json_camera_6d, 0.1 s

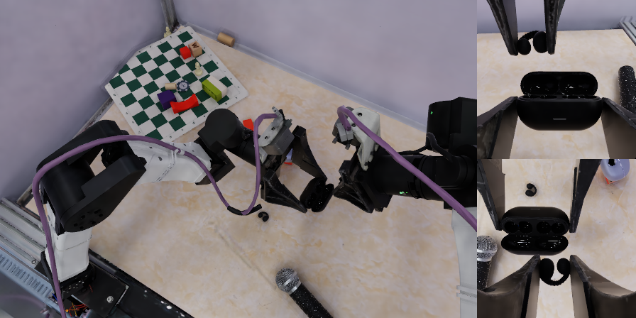R 180 45 534, -59 -2 80, 55 -74 39, 26. L 136 59 573, 82 47 -33, -57 74 -36, 69. Camera 753, 1 -40 -92
{"right": {"position": [0.180, 0.045, 0.534], "rotation": [-0.587, -0.672, -0.452, 0.551, -0.740, 0.385], "gripper": 0.026}, "left": {"position": [0.136, 0.059, 0.573], "rotation": [-0.073, -0.479, -0.875, -0.571, 0.739, -0.357], "gripper": 0.069}}

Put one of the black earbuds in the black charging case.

{"right": {"position": [0.166, 0.034, 0.527], "rotation": [-0.577, -0.654, -0.490, 0.553, -0.754, 0.355], "gripper": 0.000}, "left": {"position": [0.136, 0.059, 0.573], "rotation": [-0.073, -0.479, -0.875, -0.571, 0.739, -0.357], "gripper": 0.028}}
